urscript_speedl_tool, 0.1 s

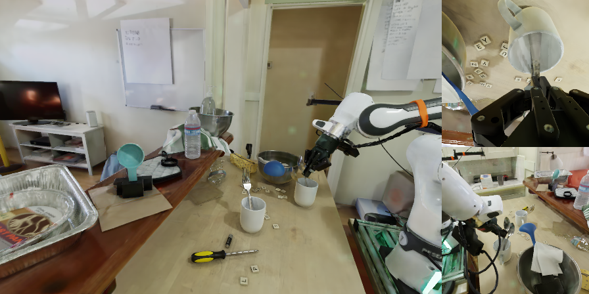R 349 373 751, -48 87 -12, 23 0 -97, 8. Camera 516, 1 34 94, 100 -3 0

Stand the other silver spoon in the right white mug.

speedl(in_tool([0.000, 0.000, 0.000, 0.00, 0.00, 0.00]), a=5)
rq_move(139)
